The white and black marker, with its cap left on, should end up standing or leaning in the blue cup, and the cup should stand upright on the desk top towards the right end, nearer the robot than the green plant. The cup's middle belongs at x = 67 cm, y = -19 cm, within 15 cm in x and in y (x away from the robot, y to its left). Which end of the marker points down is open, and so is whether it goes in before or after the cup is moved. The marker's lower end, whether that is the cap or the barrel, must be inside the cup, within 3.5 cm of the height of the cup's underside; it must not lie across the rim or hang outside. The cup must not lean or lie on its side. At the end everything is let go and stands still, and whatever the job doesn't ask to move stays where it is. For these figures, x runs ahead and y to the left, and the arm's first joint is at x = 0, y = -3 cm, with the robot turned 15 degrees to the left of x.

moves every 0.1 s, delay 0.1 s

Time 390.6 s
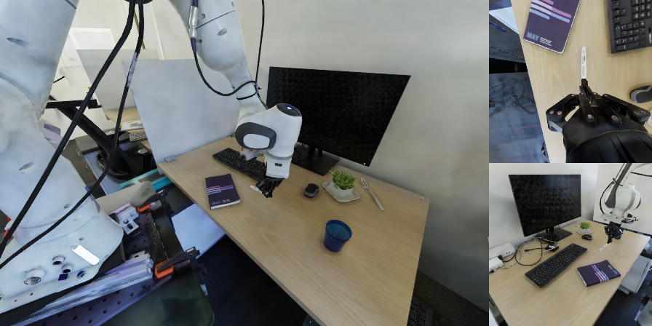C533 R524617375496599510580497560012e454466351

R539450458477501484490
R541452459478501483490
R542454461478501483490
R540461466481500485490
R538471469483500487490
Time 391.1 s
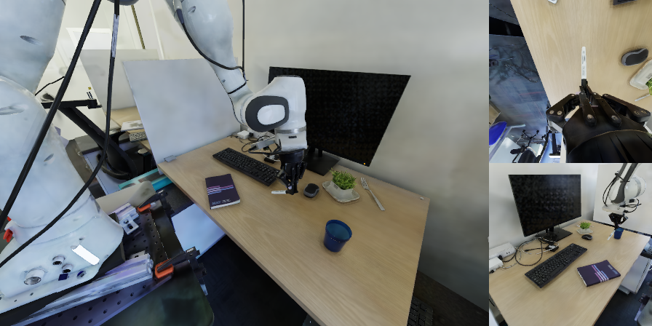C533 R541600359517597482579498562012e444462358

R538479472484500488490
R528488480488501491490
R530492480488501491490
R533493479488500490490
R538492476486500488490
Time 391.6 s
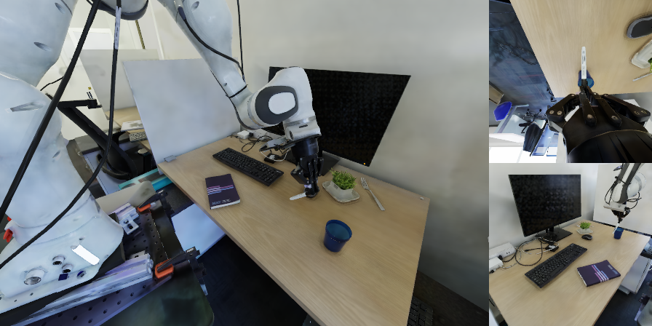C533 R553594350527590467578500562012e442467365

R532494481489500490490
R534496481489499490490
R536498481489499489490
R537498480489498489490
R534499481490498490490
